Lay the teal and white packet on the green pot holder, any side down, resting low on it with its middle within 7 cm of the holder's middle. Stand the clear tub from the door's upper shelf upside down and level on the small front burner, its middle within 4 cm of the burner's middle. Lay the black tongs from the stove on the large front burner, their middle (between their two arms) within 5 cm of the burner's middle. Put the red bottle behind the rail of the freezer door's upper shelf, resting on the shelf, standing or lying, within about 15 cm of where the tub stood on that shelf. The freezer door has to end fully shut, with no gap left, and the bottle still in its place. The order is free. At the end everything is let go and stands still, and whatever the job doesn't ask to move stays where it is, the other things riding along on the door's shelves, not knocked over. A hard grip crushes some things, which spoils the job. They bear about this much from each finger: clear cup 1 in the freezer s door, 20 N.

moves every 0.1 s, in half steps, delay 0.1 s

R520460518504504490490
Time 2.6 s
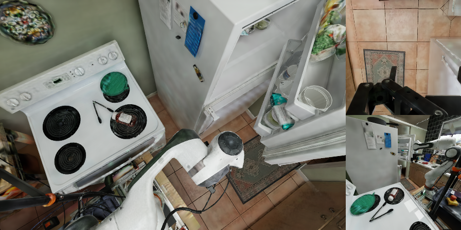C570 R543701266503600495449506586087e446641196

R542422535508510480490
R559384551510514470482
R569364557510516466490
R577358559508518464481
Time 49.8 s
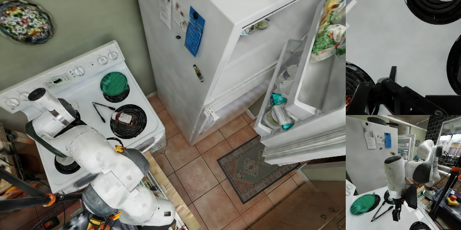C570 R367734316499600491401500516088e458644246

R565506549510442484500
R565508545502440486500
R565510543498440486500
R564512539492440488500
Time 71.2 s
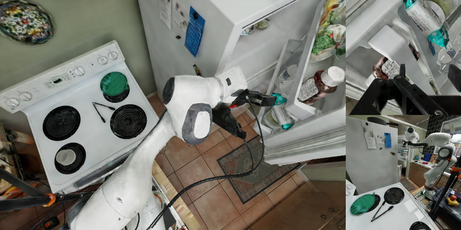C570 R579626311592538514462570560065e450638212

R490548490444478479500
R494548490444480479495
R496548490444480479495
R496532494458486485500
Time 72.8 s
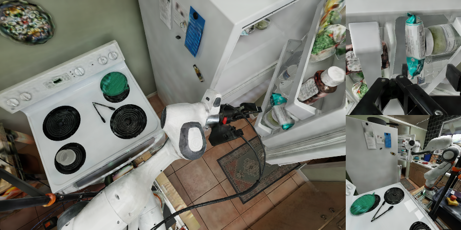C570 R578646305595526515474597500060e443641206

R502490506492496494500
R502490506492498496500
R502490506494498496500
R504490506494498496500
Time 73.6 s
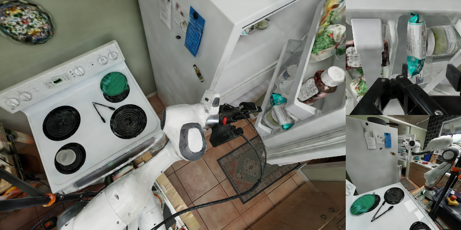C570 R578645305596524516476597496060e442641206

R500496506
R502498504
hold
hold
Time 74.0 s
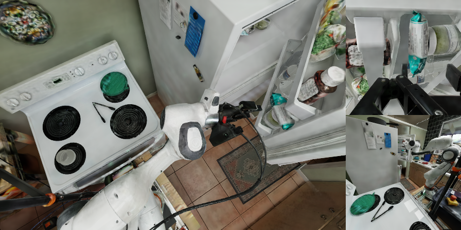C570 R578644306596523516477597495060e442641207

hold
hold
hold
hold
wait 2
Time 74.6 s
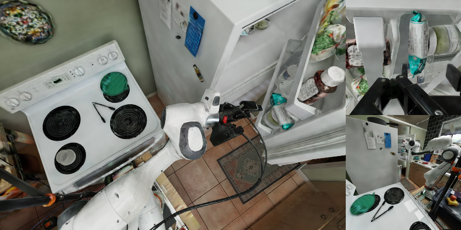C570 R578645306596524516477597495060e442641208

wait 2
R520510516502500494500
R542520535504500486500
R561528551506500478500
R573534559506500476500
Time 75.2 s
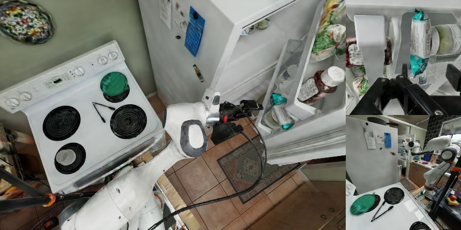C570 R581646308597519515481598495060e444640210

R577534563508498476500
R577530565508498476500
R577522559508496480500
R573514549508498486500
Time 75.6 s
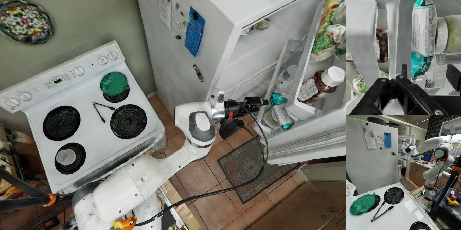C570 R591651315599506515495600497060e451638221

R564506539506498490500
R556500529504498494500
R546498523
R538498516
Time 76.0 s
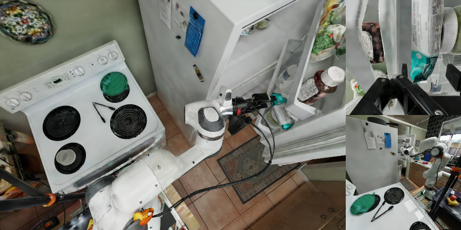C570 R601653320599501516500600498060e462637225

R530498512
R524500512
R520500510
R512502510
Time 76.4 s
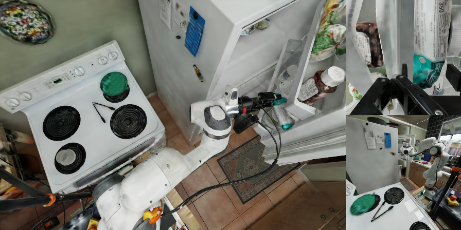C570 R606653321599500516500600499060e467636226

R512502508
R514502508
R514500506
R510502506
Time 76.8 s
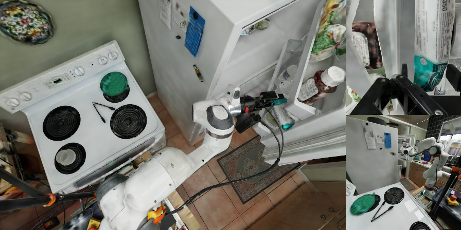C570 R608652322599500516500600499060e469636226

R504502506
R500502506
R498502504
R498502504
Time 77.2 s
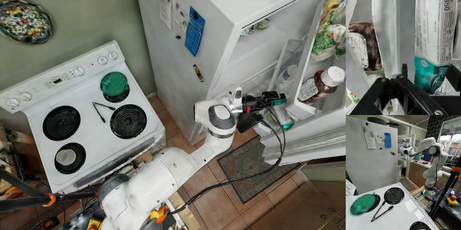C570 R609653322599500516500600499060e471636226

hold
R498502502502500500460
R498502500502500500460
R500500498500500500460
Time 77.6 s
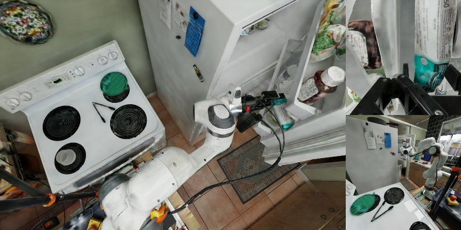C570 R609653323599500516500600500048e471636226

R500500498500500500460
R500500498500502500460
R498498498500500500464
R498496498500500500464
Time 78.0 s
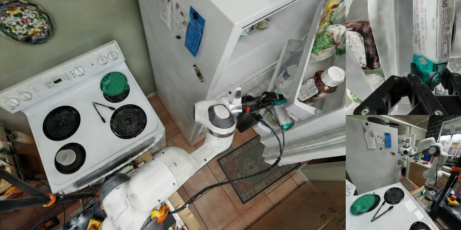C570 R609653323599500516500600500036e471636226

R496496498500500500464
R496496498
R496496498
R496496498
R498496498
R498496498
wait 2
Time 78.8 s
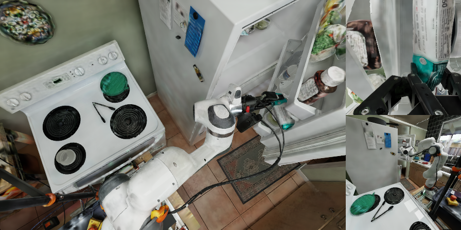C570 R609653323599500516500600500035e471636226

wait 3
R486496512
R474490526500496502490
R449488539498488502490
R429488549496478504490
R414492535494478512490
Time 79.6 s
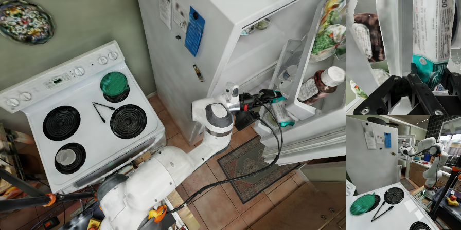C570 R605651326598500520500600501035e469636226

R404496511492482518490
R400500487490488522490
R396502475490490524490
R394508467488492526490
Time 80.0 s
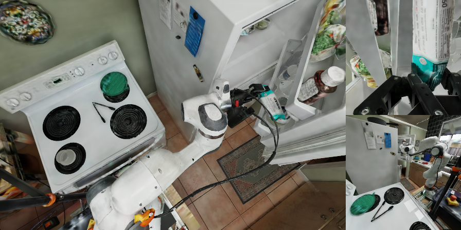C570 R591649330595511530489599498035e459637222

R394516463486492528490
R396526463484492530490
R398534463484492530490
R400540461482494530490
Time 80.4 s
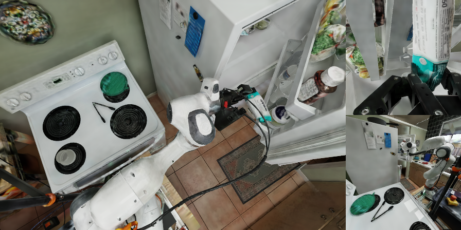C570 R576648326591525534476597493035e450638213

R402546463480494532490
R402548463480494534490
R402550465480492534490
R402550465478492534490
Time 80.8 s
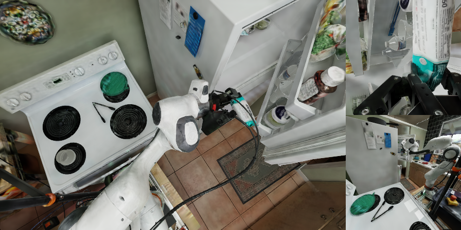C570 R563651323586539534463592487035e446640203

R402548467478492534490
R402548469478490534490
R402546471480490534490
R402548475480488532490
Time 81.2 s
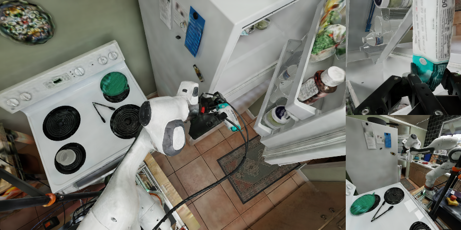C570 R547656318576556533448583478035e446642192

R402546479480488532490
R402548485480486530490
R402546491480484528490
R404544497480482526490
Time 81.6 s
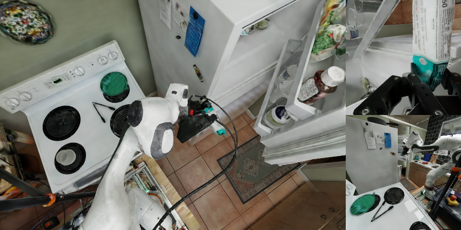C570 R533661315566568532439573470035e447644186

R404544503480482524490
R404544509482482522490
R404542513482480522490
R404542517482480520490
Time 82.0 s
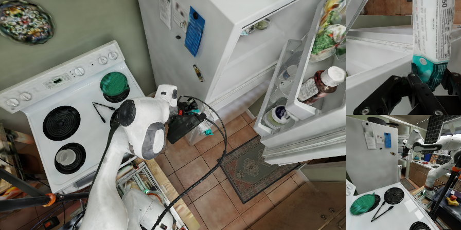C570 R520667316556576532435565461035e449644183

R404542521482478518490
R404544525482478514490
R406546529482476514490
R406548533482476512490
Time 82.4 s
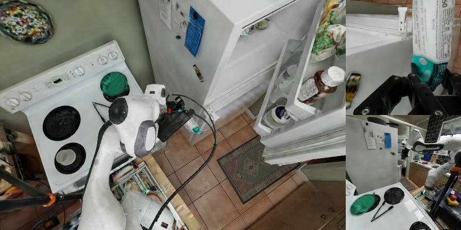C570 R506672319548581534435558451035e451644182

R408550537482476512490
R409550539482476510490
R411550541482474510490
R411548543482474508490
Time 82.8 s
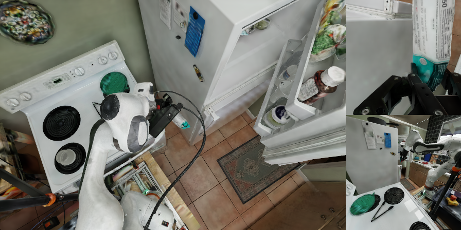C570 R495677323542584534438554443035e453643183

R411546547484472508490
R413546551486472508490
R413546557486472506490
R415546559488472506490
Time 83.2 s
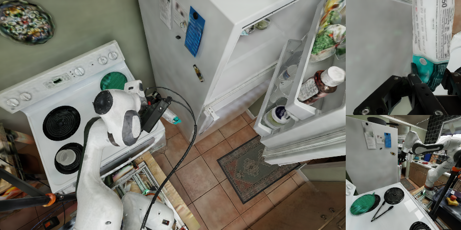C570 R482684329535587534445549432035e456641187

R413548563488472504490
R413548563490470504490
R413548563490470504490
R413548563490470504490
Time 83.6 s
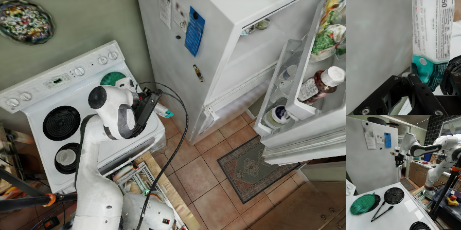C570 R471690336531588536453547425035e458639193

R413546563488470504490
R413546563488470504490
R413546563490470504490
R413548565490470504490
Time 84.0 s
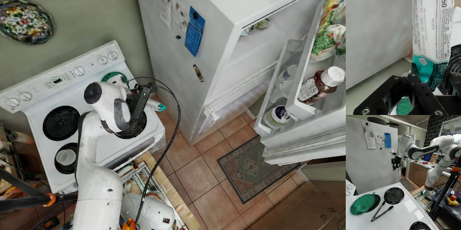C570 R460696344525589537463544418035e460637201

R413548563490470502490
R413548563490470502490
R415548565490470500490
R419546563490472498490
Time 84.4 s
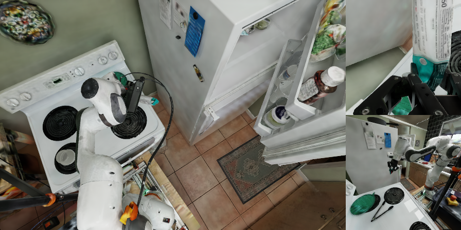C570 R449702350520591537472542414035e462636208

R423546563492472498490
R425544561492472498490
R427542559492472498490
R429542557492474498490
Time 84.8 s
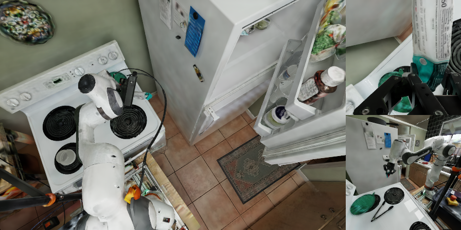C570 R439707357515592537482539410035e463636219

R427542557492474498490
R423544559492472498490
R417548563492470498490
R413550567492470498490
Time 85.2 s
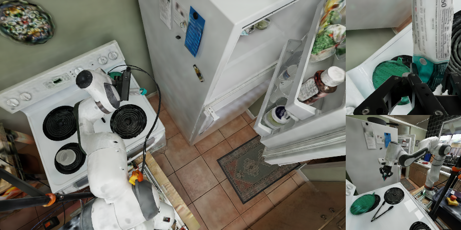C570 R430712363511593536492537407035e465637229

R427542557494474498490
R425544557494474498490
R423544559494474498490
R415548561494472498490
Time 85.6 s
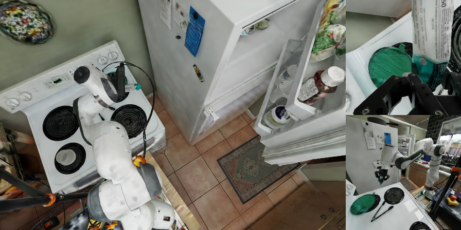C570 R421718370507593535502535406035e467640240

R427544553494476498490
R425546553492474498490
R423548555492474498490
R417550557492472496490
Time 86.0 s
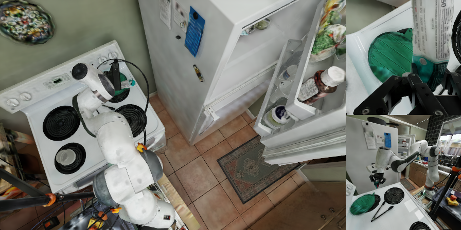C570 R411722377503594535512534407035e467645250

R429544547492476496490
R427548549492476496490
R425550551490474496490
R417552555490472496490
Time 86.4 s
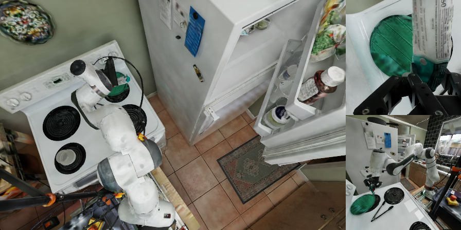C570 R402727383499594533522533408035e465651261

R427548547492476496490
R433554545492480496490
R439558545494480496490
R445568543494482494490
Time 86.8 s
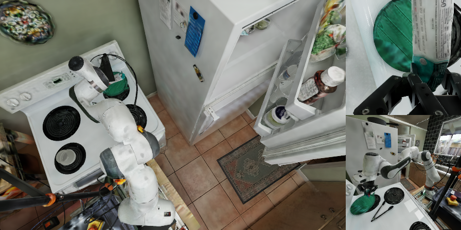C570 R392733390495595531532531410035e462661271

R449576543494484494490
R460582537496488494490
R470580530496492494490
R478572524498494494490
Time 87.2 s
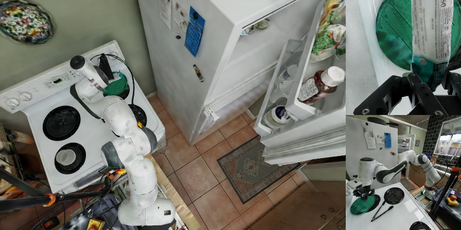C570 R388741394493595529536529411035e459668276

R480560520498494494490
R482550518500494494490
R480542516502494494490
R482538514502494494490
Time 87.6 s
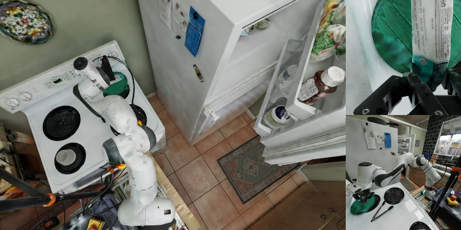C570 R387748397493596527536528411035e458673280

R482538512502494494490
R482538512502494494490
R482538512502496494490
R484534510502496494490
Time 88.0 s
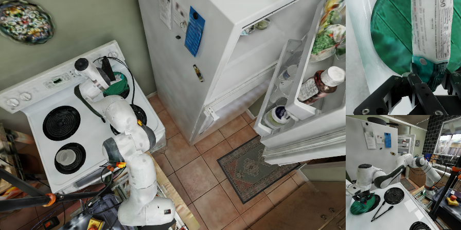C570 R386751398493596527536528411035e457675281

R484528508502496494490
R484524506502496494490
R484520506502496494490
R486520504502496494490
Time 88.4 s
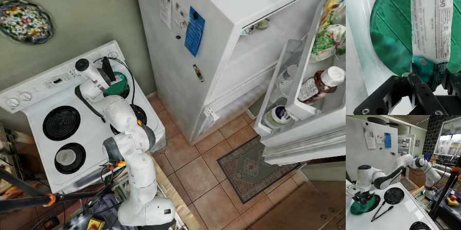C570 R386752398493596527536528411035e456676281

R486520504502496494490
R488518502500496496490
R490514502
R498506502
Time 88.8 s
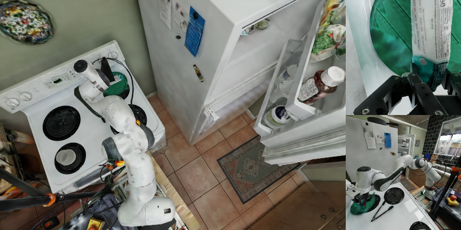C570 R384755398495596528538528412035e455677282

hold
R506496500
R504496498
R504498496
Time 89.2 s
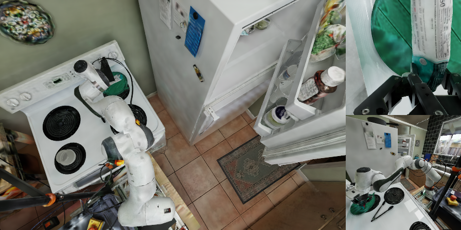C570 R384755399494596529539528412035e454678282

R502500494
R502500494
R500500494
R500498496
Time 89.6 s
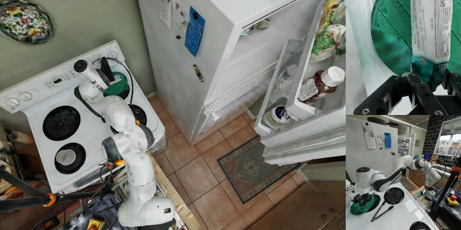C570 R384755399495596528539528412035e455678282

R500498496
R500498496
R500498496
R500498496
R500498496
R500498496
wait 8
R500502498500500500540
R500502498500500500540
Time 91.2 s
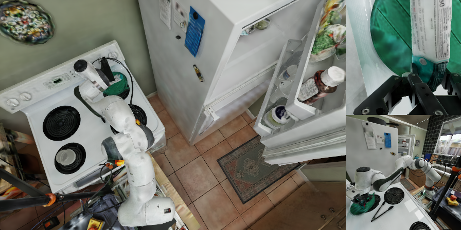C570 R384754399495596528539527412034e455678282

R500500498500500500540
R500500500500500500533
R500504500500500500525
R500506500500500500517
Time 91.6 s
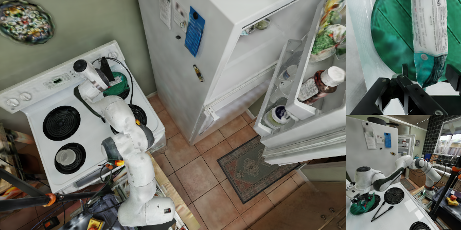C570 R384754399495596528539528412063e455678282

R500506500500500500508
R498504500
hold
hold
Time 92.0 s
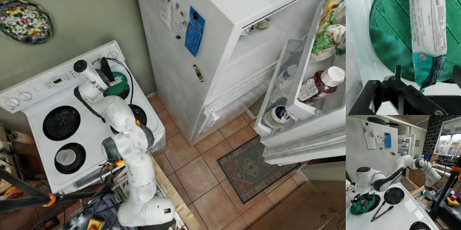C570 R384755398495596528539527412076e455677281

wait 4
R502454490
R508408478
R511374458498508502500
R515358438494514500500
R513394424488528500500
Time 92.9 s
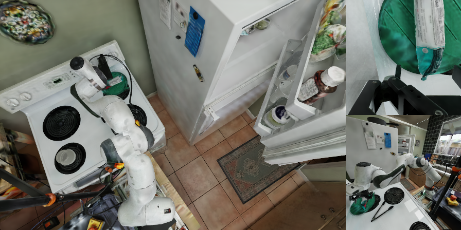C570 R384740396494595529537529412076e456672278

R507436420484542502500
R501484422482550502500
R497514430480554504500
R493528434480556504500
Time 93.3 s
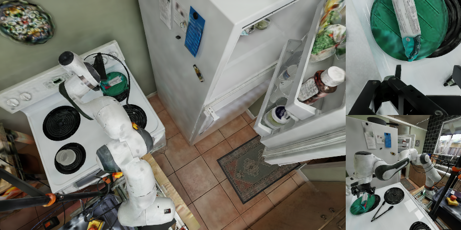C570 R384731387497597524521524405076e456665273

R493528438480556504500
R493524440482558502500
R493520440482558502500
R493520440482558502504
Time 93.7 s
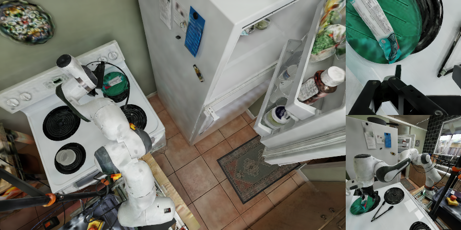C570 R382737378499599514491514401076e455664272

R495520438482558502500
R495526436482556500505
R497530434484556500500
R497538434486550500500
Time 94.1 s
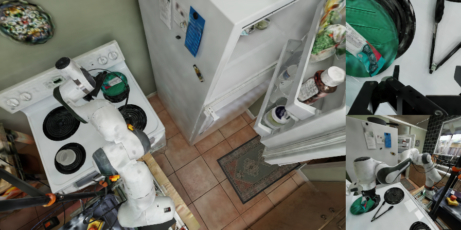C570 R379741369499600506464505407082e454663271

R501540438488540500500
R503538446492532500500
R502524464496522498500
R504520472498514498500
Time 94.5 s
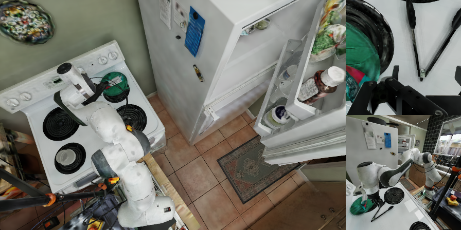C570 R379747362499600500450500413082e454662270

R504518478500508498500
R504518482500506500500
R504518484
R504516484
